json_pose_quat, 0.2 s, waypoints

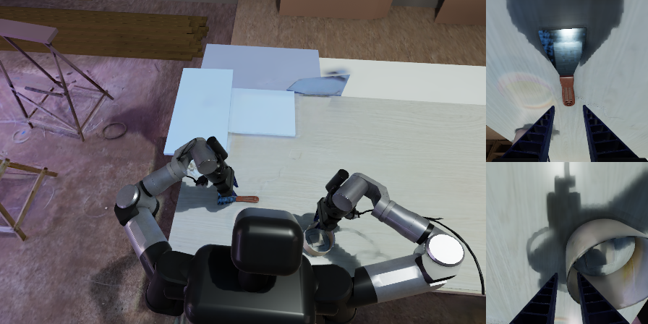R 276 -246 106, -1 9 -100, -100 -8 1, 27. L 380 79 129, 1 -34 -94, 100 3 0, 41. Camera -112 16 1140, 53 4 -85, 8 -100 1
{"right": {"position": [0.276, -0.246, 0.106], "rotation": [0.030, -0.732, 0.679, 0.037], "gripper": 0.027}, "left": {"position": [0.380, 0.079, 0.129], "rotation": [0.123, 0.687, 0.707, -0.119], "gripper": 0.041}}

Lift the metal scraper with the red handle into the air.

{"right": {"gripper": 0.028}, "left": {"position": [0.379, 0.082, 0.108], "rotation": [0.126, 0.683, 0.710, -0.118], "gripper": 0.042}}
